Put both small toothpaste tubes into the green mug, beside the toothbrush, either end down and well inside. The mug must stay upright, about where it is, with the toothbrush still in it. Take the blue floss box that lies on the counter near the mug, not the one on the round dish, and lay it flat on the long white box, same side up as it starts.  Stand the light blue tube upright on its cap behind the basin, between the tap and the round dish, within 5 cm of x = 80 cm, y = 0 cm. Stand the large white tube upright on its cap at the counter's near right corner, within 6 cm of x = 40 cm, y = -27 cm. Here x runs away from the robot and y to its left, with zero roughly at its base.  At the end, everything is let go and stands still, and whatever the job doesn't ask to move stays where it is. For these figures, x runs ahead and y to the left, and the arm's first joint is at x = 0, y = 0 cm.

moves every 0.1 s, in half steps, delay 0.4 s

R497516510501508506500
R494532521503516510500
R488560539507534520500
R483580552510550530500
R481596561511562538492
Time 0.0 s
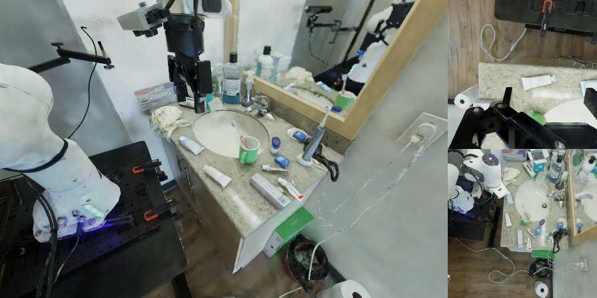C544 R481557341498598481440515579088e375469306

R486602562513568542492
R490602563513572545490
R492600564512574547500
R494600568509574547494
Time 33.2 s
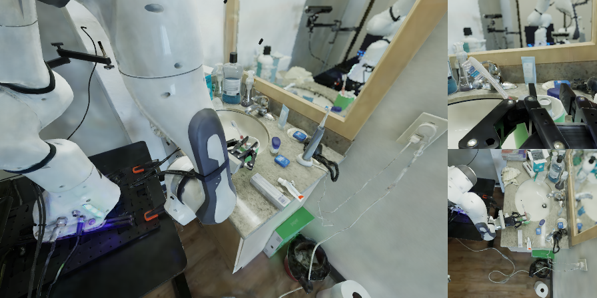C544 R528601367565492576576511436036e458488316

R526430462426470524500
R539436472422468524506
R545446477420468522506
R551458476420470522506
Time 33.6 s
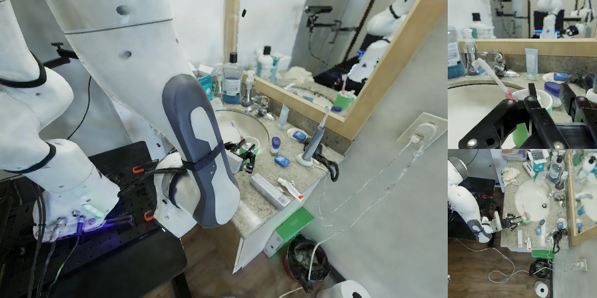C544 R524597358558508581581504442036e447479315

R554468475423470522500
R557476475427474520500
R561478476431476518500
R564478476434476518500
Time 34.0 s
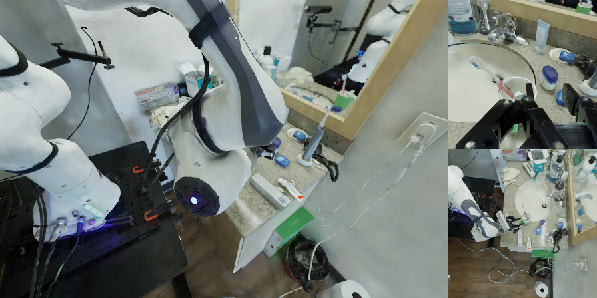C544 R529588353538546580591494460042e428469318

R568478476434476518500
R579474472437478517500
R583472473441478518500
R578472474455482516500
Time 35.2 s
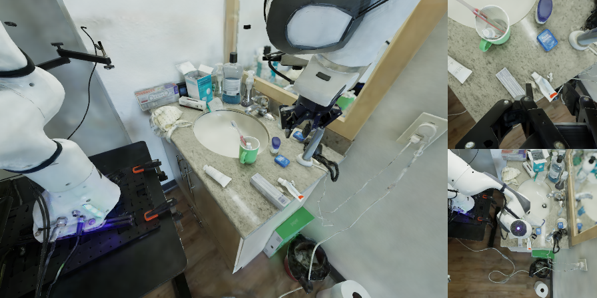C544 R551575342502597524600498502043e436472324

hold
hold
hold
hold
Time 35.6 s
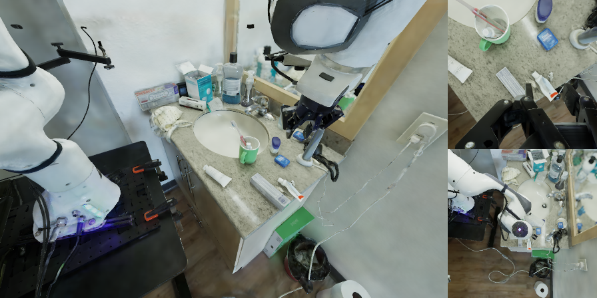C544 R551575342501597524600499501043e437472324

hold
hold
hold
R500522500498494499500
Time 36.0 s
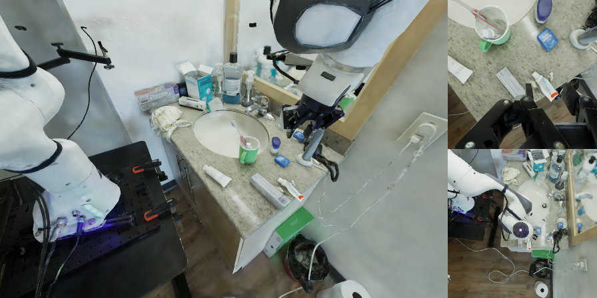C544 R552575342500597523600500501043e438473324

R502544501496490499500
R504574501486472495500
R507598500478454489500
R512604501471438485500
R508600503468430483500
R508592503466426482500
R506588502466424482500
R504596498472432484500
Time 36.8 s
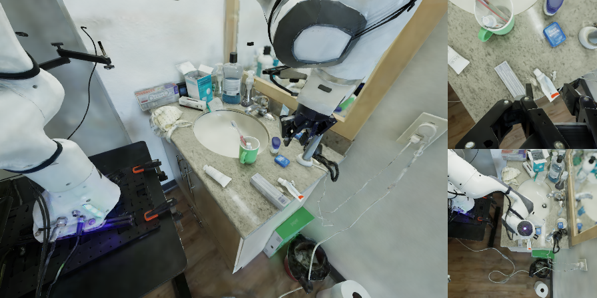C544 R552585342498599515599500514043e441475326

R502604497475440486500
R502596494486458489500
R502584491493472492500
R502550491498484496500
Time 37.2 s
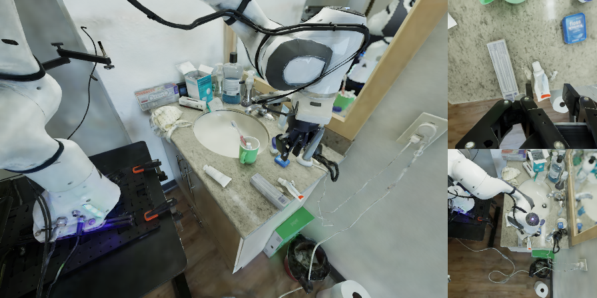C544 R553599343502600496588500547043e447479330

R502522491500488497500
R502504494501492496500
R504496495501492496500
R502496497501492496500
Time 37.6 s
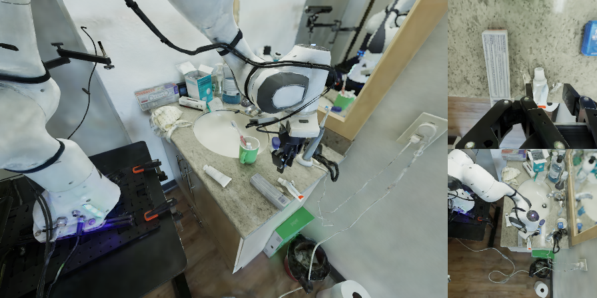C544 R553613343507599489578501562043e451483333

R502496497501492496500
R500496497501494496500
R494498498
R491498498
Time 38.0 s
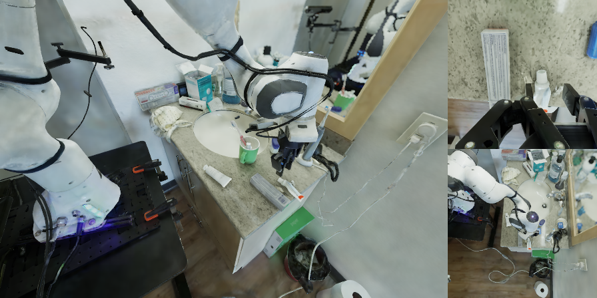C544 R553615342507599489577502564043e453484333

R490498500
R493496500
R494494501
R497496500
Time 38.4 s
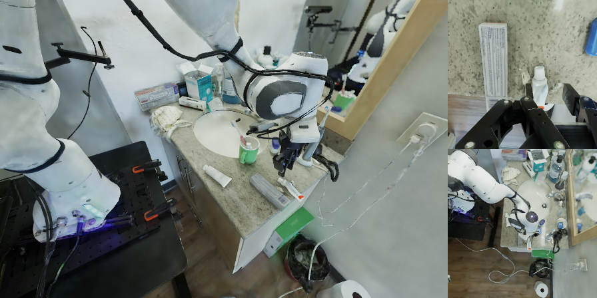C544 R555615342509599489575500566043e452484333

hold
hold
hold
hold
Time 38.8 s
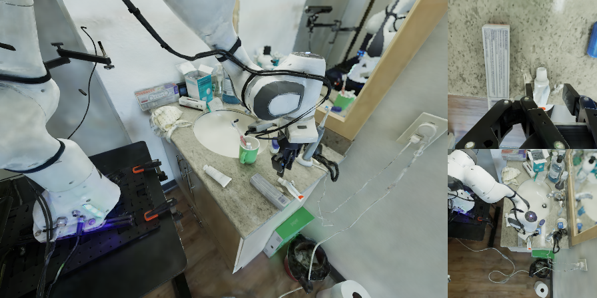C544 R554615342510599489575500566043e452483333

R506528502500502500505
R510552503500502500505
R512572501
R513584500
R510580500
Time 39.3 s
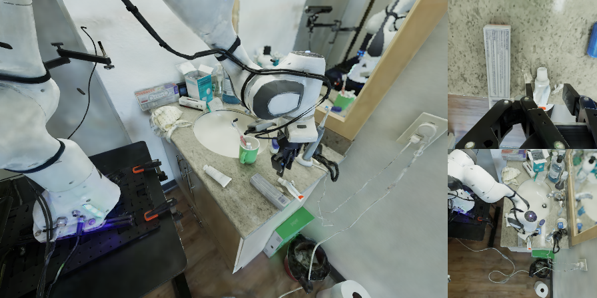C544 R553615342510599489575500566044e452483333

R510570500
R510548503
R513528502
R515514504
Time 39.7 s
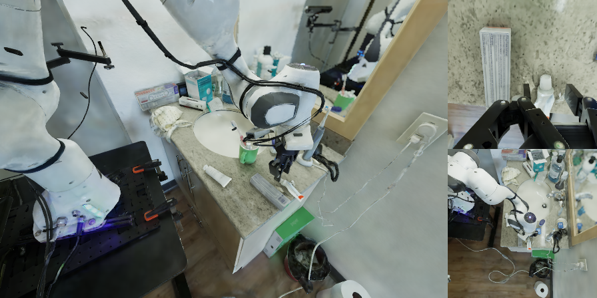C544 R553622341510599489575500567049e454486334

R516508505
R516508505
R514508505
R512510504
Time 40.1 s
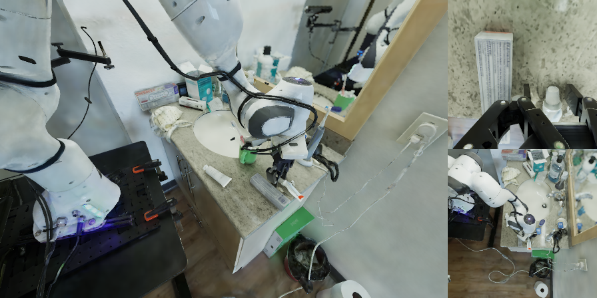C544 R552629341509599489574500567049e457489335

R509510504
R506508502
R503506502
hold
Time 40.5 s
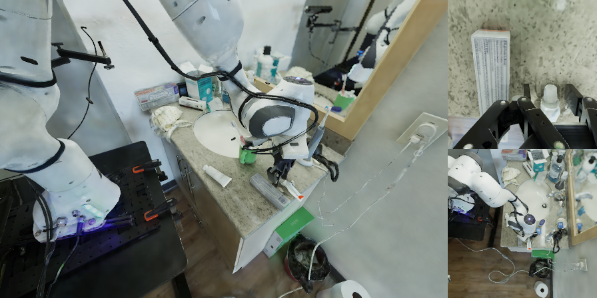C544 R553628341510599489575500567049e458489335

hold
R497496500
R496496502
R496496502
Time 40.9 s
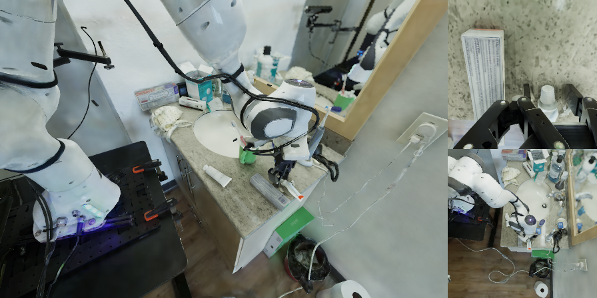C544 R554630341510599489576500566049e459491335

R496496502
R496496499
R496496499
R496496499
R496496499
R496496499
R496496499
R496496499
R496498499
R496498499
R496500499500500500460
R496500499500500500460
R496500499500500500460
R497500500500500500464
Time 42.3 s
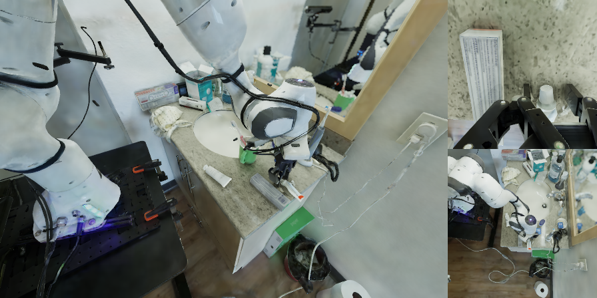C544 R555630342510599489576500565049e459491335

R497500500500500500473
R500500500500500500482
R500500500500500500483
R500500500500500500483
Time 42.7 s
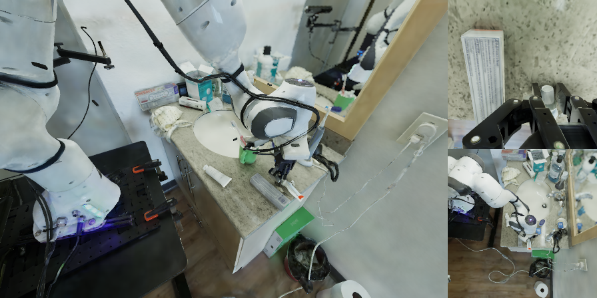C544 R554630342510599489576500565022e459491335

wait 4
R500488500
R500474500
R500454500
R499436502
R496432502
R494436501
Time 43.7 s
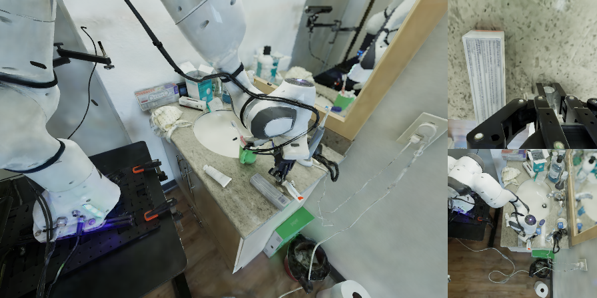C544 R554629342509599489576500565017e458490335

R494458501
R494480501
R496496499
R497504498
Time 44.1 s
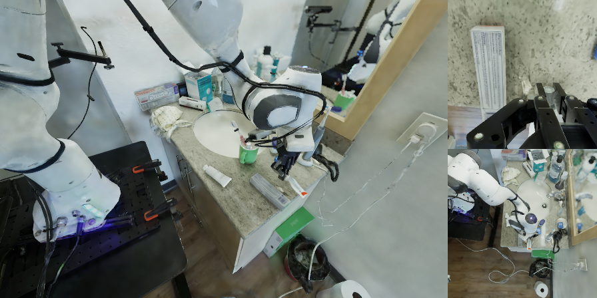C544 R555621342510599489576500565017e455487334

R498504499
hold
hold
hold
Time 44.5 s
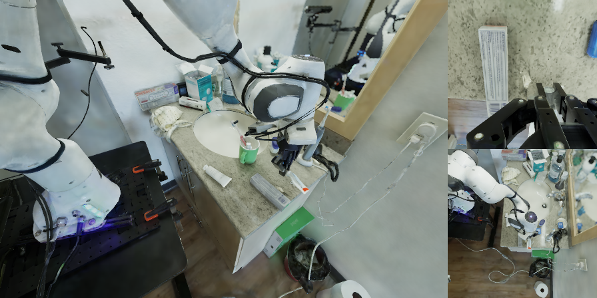C544 R554617342510599489576500565017e453484333

R504500498
R504500498
R504500498
R502500497
R504500498
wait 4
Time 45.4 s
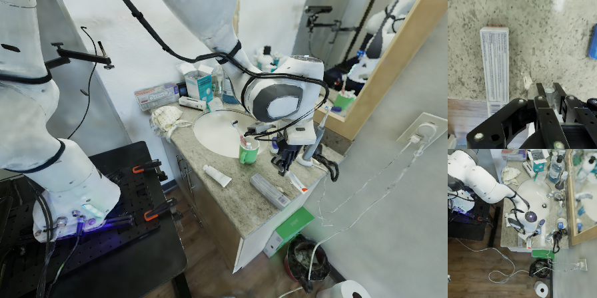C544 R553617342509599489576500565017e452484333

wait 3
R502482501510508500490
R499462504521518499490
R493438510541532499490
R488420513557542498490
R478410516567550498490
R468408516570552498490
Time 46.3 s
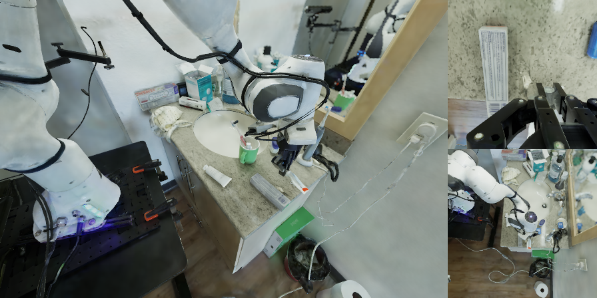C544 R554616342509599491577499564017e452484333

R459412521571554499490
R455414526571554499490
R451416531570554500490
R451416531570554500490
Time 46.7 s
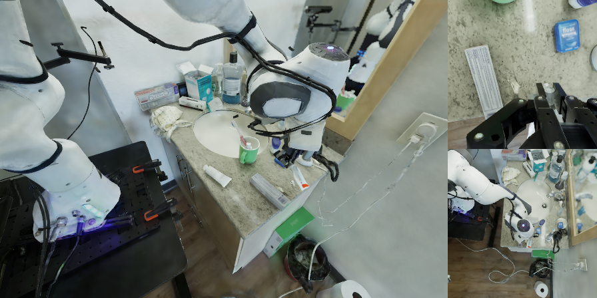C544 R556607345512598517589482543017e448480327

R446418535569554502490
R443418535569556502490
R437422540568556504490
R430426542569556505490
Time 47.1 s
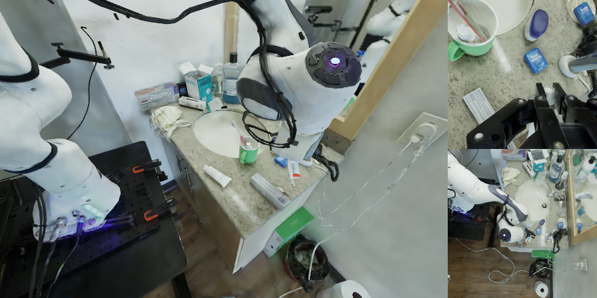C544 R553594350522585548595471507017e440474321

R421440548567556508490
R414454548566558510490
R409482547562556512490
R408506546558554514490
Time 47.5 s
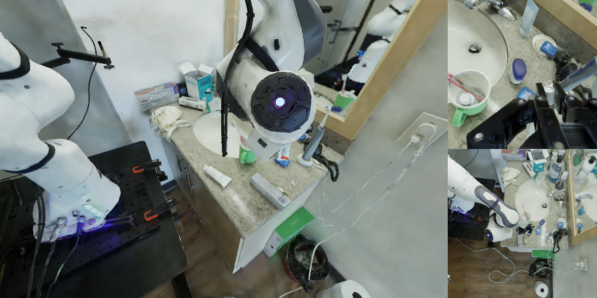C544 R549582358539562569592476470017e431470320

R421530531546542512490
R437544517533534513490
R457536500518522509490
R472528494508512509490
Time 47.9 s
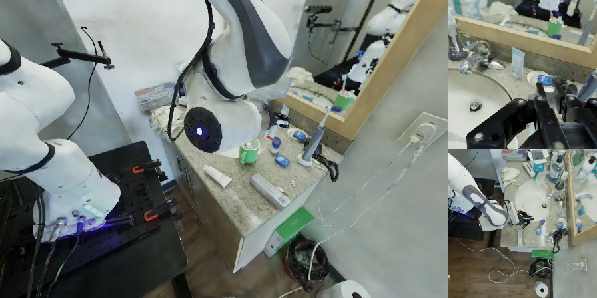C544 R541574368558536573579495439017e422467322

R480520493502506507490
R483518492501504506490
R483518492500504507490
R483520492500504507490
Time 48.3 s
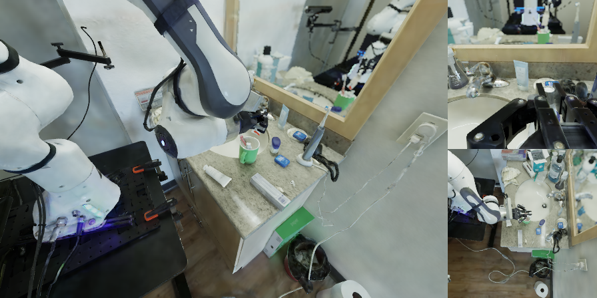C544 R534577372568525569569508428017e420466323

R485518494500502507490
R488512496
R494506495
R498502496
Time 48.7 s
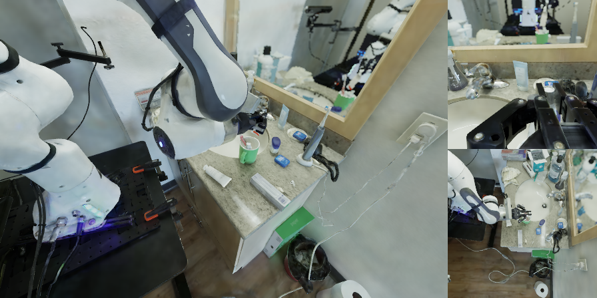C544 R534577372569524568568509427017e420466323

hold
hold
hold
R500496500
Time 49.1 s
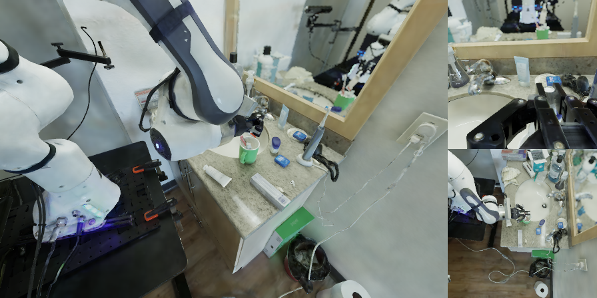C544 R532579372569526568568511427017e420466323

R502496501
R502496501
hold
hold
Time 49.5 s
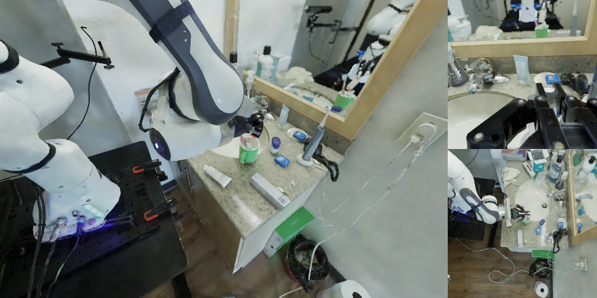C544 R532580371569526567567511427017e420466323

hold
hold
hold
R502514501
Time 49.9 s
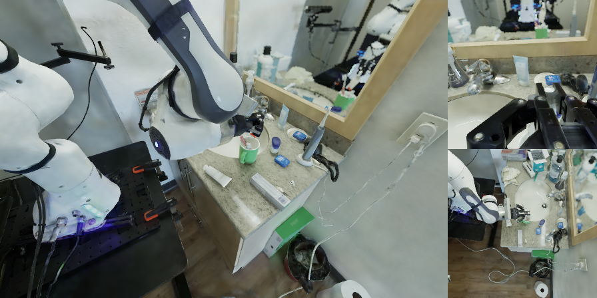C544 R532579371569526567567511427017e420466323

R502526504
R505542506
R507556510
R512566511
R516572515
R521578516502500494490
R522584517500500493490
R519580515500500493490
R514574511500500493490
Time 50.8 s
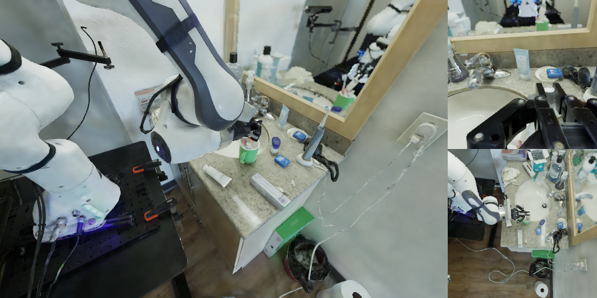C544 R531585372568528567567512427017e424467323

R514552505500502493490
R513532500499502494490
R514516498499502494490
R512508497500502493490
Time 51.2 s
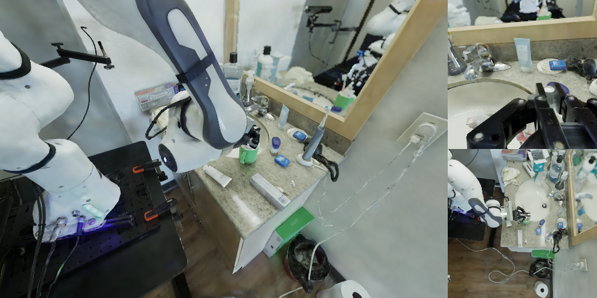C544 R532595374568528568567513427017e434471322

R510506497500502493490
R510508497500502493490
R507508498
R504508501
